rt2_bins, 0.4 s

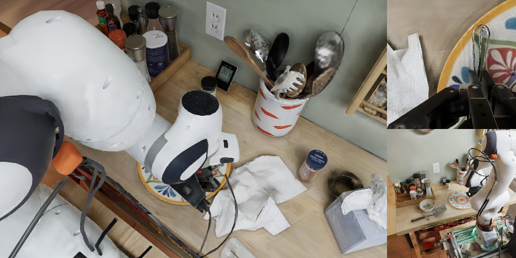R 314 -66 35, -1 -1 -100, 11 99 -1, 8. Camera 15 -271 821, 46 34 -82, 60 -80 1

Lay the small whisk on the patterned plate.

0 128 129 128 128 129 128 182
